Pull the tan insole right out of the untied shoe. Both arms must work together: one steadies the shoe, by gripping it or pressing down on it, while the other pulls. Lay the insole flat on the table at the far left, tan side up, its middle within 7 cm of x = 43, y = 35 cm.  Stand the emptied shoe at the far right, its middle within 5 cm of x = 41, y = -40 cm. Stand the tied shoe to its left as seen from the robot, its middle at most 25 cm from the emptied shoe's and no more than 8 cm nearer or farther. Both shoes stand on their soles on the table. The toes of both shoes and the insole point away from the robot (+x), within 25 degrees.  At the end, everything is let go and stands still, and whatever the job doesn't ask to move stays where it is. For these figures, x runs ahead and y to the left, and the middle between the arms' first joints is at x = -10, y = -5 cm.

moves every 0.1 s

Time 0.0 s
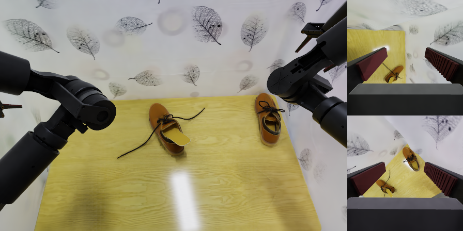C558 R600626374498596529575521437087e567608337 L394627351500584554499446584087e445603328

R499511499498497499460
R498524497495494498460
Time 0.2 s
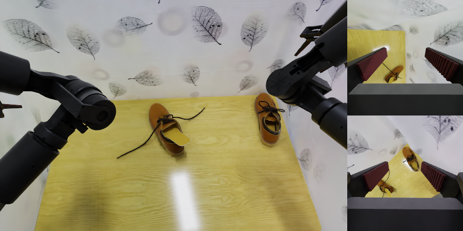C558 R600628374498596527578519440066e566610337 L394627351500584554498446584087e445603329

R496539496493490498468e480518488
R494550495491487497488e475522483
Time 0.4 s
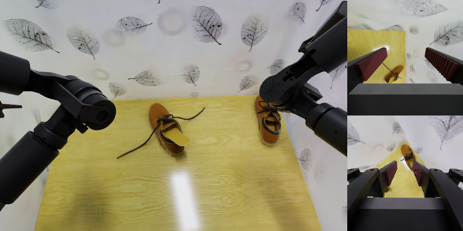C558 R600636373499597523584513447040e562614334 L394627351500584554498446584087e445603329

R490556493489487498505
R492559494489487498500
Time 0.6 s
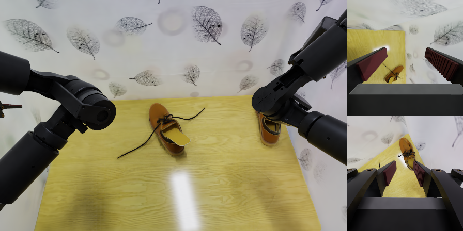C558 R597647372499599516589508455043e559621331 L394627351500584554498446584087e445603329

R493561495490487498500
R494561494491487499500
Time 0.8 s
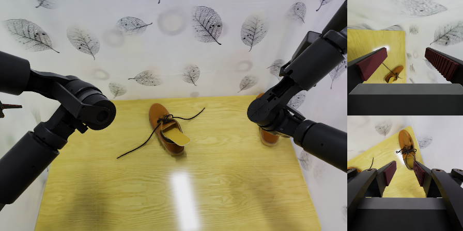C558 R596660372500600510593504465043e558628328 L394627351500584554499446584087e445603328

R494560494491488500500
R494561495491489500500e511544487
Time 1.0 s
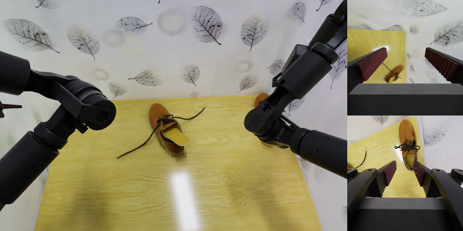C558 R594672371500600504596502473043e559636325 L394627351500584554499446584087e445603328

R495558496493490501500e517545488
R498555496494491501500
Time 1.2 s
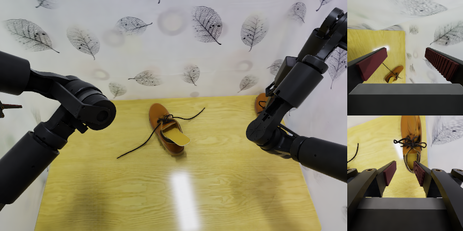C558 R593683371499600500598501481043e561644322 L394627351500584554499446584087e445603328

R499542496495494501500
R499531496496496501500e517524494
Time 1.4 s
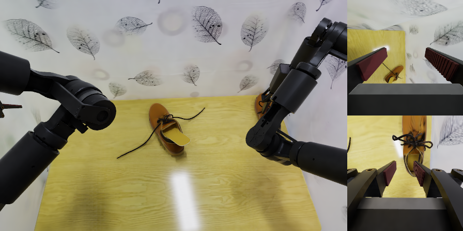C558 R592691371499600497599501486043e563649320 L394627351500584554499446584087e445603328

R501516497497499501500e517518498
R504506498
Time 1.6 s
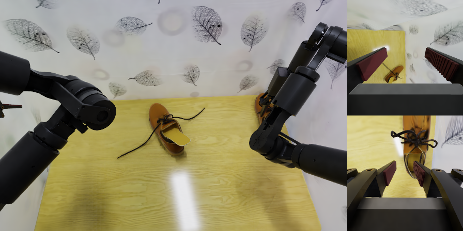C558 R593694371498600496599501487043e565652320 L394627351500584554499446584087e445603328

R502502499
R501502498
